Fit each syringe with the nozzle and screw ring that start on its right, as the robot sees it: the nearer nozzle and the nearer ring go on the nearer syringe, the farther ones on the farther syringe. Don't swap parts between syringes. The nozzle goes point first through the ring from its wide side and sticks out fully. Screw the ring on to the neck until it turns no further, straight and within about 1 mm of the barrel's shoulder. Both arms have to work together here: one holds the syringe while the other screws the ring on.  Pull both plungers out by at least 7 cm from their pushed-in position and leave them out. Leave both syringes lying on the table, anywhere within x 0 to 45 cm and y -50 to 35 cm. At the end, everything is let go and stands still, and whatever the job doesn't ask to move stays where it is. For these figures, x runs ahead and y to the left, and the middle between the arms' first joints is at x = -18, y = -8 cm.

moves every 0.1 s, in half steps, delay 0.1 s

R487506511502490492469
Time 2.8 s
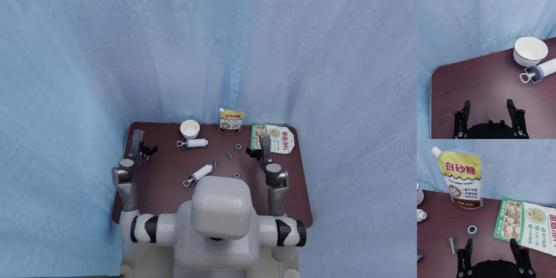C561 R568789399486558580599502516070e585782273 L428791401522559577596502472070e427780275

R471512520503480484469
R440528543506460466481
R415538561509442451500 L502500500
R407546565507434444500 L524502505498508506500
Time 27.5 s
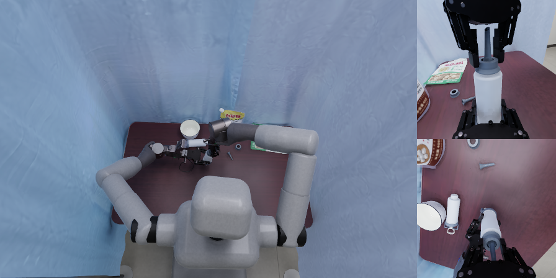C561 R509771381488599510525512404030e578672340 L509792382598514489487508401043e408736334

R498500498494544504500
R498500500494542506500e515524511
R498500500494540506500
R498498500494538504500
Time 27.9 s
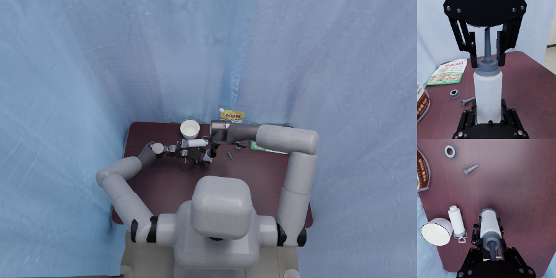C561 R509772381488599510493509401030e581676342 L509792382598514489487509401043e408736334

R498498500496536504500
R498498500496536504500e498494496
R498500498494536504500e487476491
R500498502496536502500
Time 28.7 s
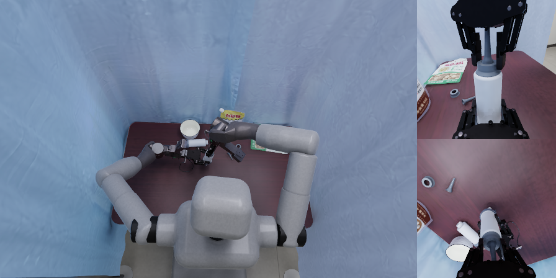C561 R509772381487599509442500419031e579673340 L509792382598514489487508401043e408736334

R500496500496536502500
R500496502498538504500
R500496502498540504500e504498498
R500496500496544502500e510506503
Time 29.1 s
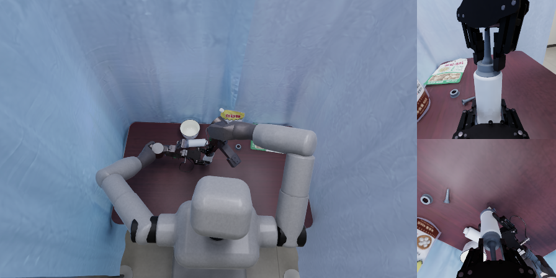C561 R509772381488599510421497438031e574668337 L509792382598514489488508401043e408736334

R498498498494548504500
R498498500494554506500
R500496500494558506500e516508503
R502496500492564506500e529522512
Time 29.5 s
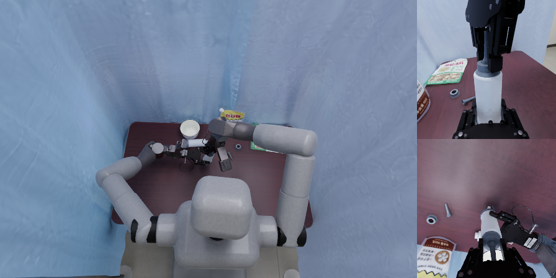C561 R508772381489599510404492473031e575668337 L509792382598514489487508401043e408736334

R500498498490570509506
R500498500490574507500
R500498500490576507500e523520511
R500500500492580506500e527528515
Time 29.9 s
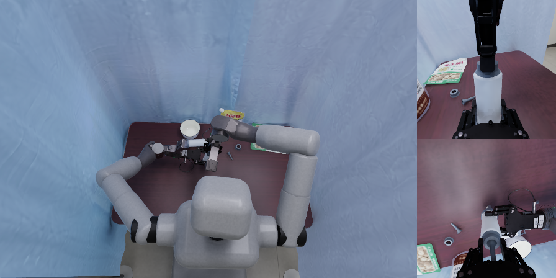C561 R508772381489599510404487526031e578670338 L509793382598515489487508401043e408736334

R500500498491586511500
R498500496489586511500
R498500496488586509500
R496500498490582509500
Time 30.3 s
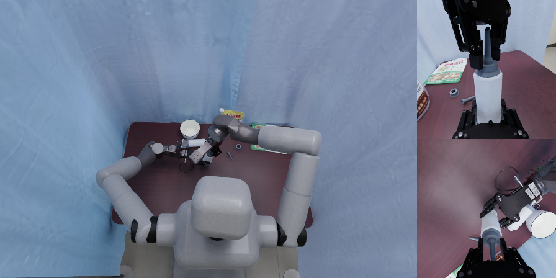C561 R509772381490599510440486579031e582674340 L509793382598515489487508401043e408736334

R494500498490580509500e521544521
R494498498492562508500e523546521
R492500496492544508500
R494498498496522504500
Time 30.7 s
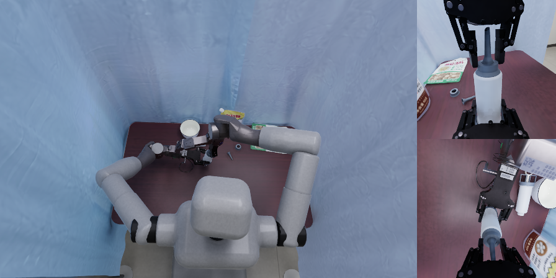C561 R509772381490599510488489599031e584680343 L508793382598515489488508401043e408736333

R494498498
R494498500
R494498500
R496498500
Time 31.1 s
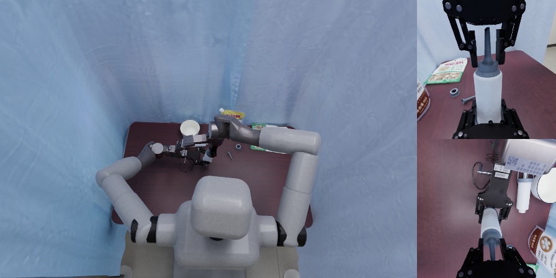C561 R509772381490599509494490599030e585682344 L508793382598515489488508401043e408736333

R496498500
R496498498
hold
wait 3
R500500500500500500520
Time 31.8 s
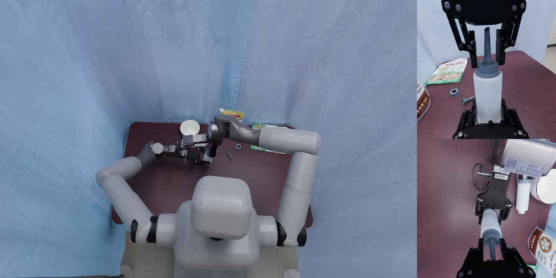C561 R508772381490599509494490599030e585682344 L508793382598515489488508401043e408736333

R500500500500500500520
R504502500500500498513
R504504500 L496500502
R504502502
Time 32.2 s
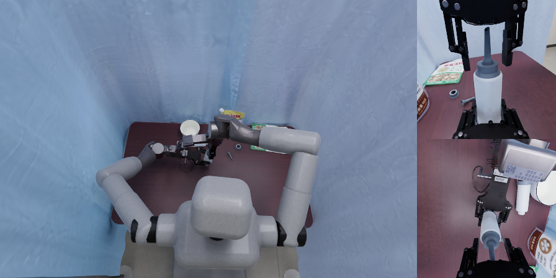C561 R508772381489599509494490599049e585682344 L509792382598514488487508401043e408736334

R504502502
hold
R508490502
R514478499
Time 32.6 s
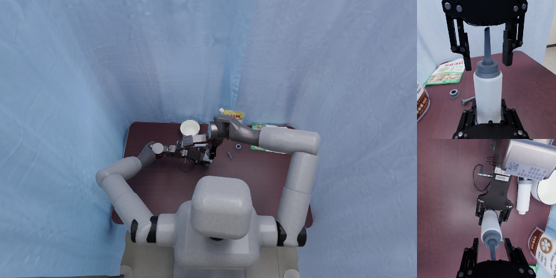C561 R508772381490599509494490599049e586681343 L509792382598514489487508401043e408736334

R542482502502496508506
R564492505503490514506
R553524511500480528500e597526473
R523546515498470542500
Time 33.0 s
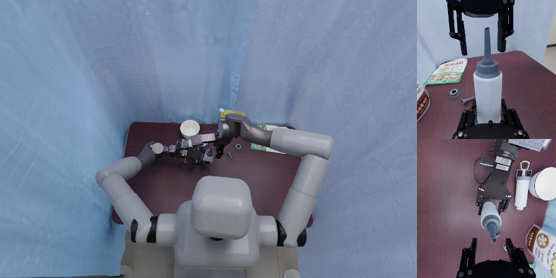C561 R515769382481598510487488598054e596682340 L509792382598515489487508401043e408736333

R519558513495478548500
R517554513491484553500
R521544519487496555500 L502492504
R525540521481506555500 L505484510498500498490
